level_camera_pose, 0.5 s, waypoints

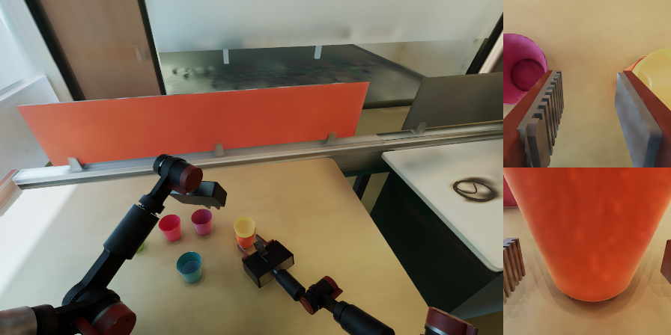R -10 752 498, -54 27 80, 83 1 56, 70. L -128 593 535, 23 89 40, 96 -14 -23, 26. Base. Camera 783, 0 63 78, 100 0 0
R498688374446527580583501556070 L468648384523589540596486477026 B500500500

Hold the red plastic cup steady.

R496687377446526580583501556070
